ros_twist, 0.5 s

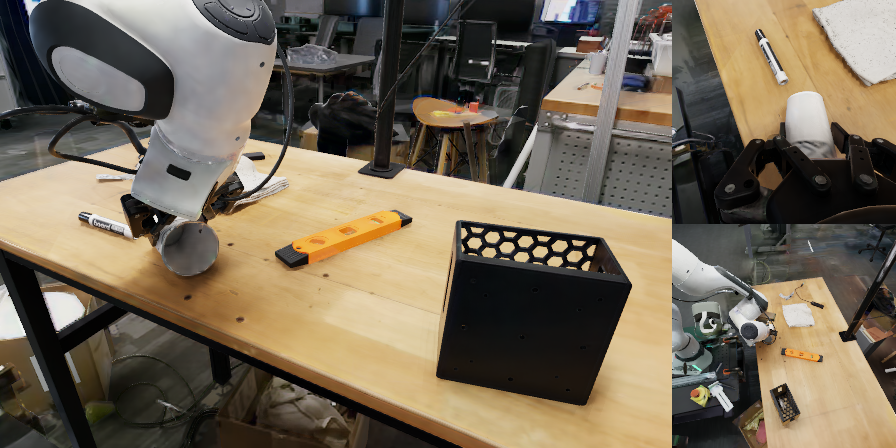R 428 70 43, 22 55 -80, 93 -36 0, 61. Camera 66 -368 327, 78 43 -45, 49 -87 3

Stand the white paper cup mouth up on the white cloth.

twist: {linear: {x: 0.052, y: 0.034, z: 0.074}, angular: {x: -0.38, y: 0.13, z: 0.18}}
gripper: {position: 0.060}
